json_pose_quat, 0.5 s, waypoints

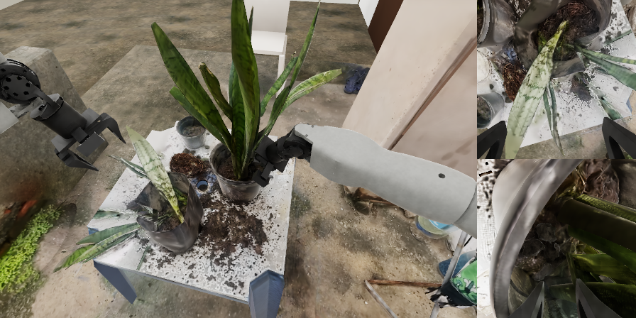R 643 2 160, 37 42 -83, 31 79 53, 27. L 522 373 331, 7 -32 -94, -74 61 -27, 84. Base. Camera 157 60 743, 65 1 -76, 1 -100 0
{"right": {"position": [0.643, 0.002, 0.160], "rotation": [0.143, 0.205, 0.934, 0.254], "gripper": 0.027}, "left": {"position": [0.522, 0.373, 0.331], "rotation": [0.034, 0.409, -0.897, 0.165], "gripper": 0.084}, "base": [0.000, 0.000, 0.000]}

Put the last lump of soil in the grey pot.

{"right": {"position": [0.602, -0.040, 0.218], "rotation": [0.139, 0.202, 0.941, 0.235], "gripper": 0.032}, "left": {"rotation": [0.034, 0.409, -0.897, 0.164], "gripper": 0.085}, "base": [0.000, 0.000, 0.001]}
